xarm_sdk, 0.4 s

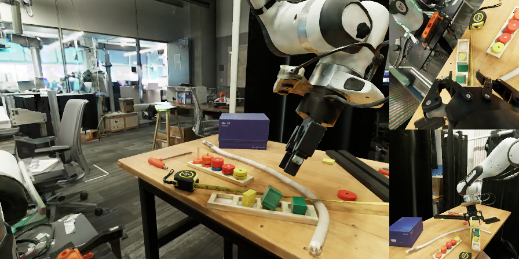R 495 -76 89, -44 20 -87, 77 58 -25, 71. Camera 78 -301 271, 61 76 -21, 78 -63 -2
arm.set_servo_cartesian([495.4, -75.7, 89.0, -163.9, -24.4, 120.1])
arm.set_gripper_position(716)

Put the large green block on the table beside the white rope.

arm.set_servo_cartesian([484.8, -65.8, 60.2, -163.2, -25.4, 120.3])
arm.set_gripper_position(626)
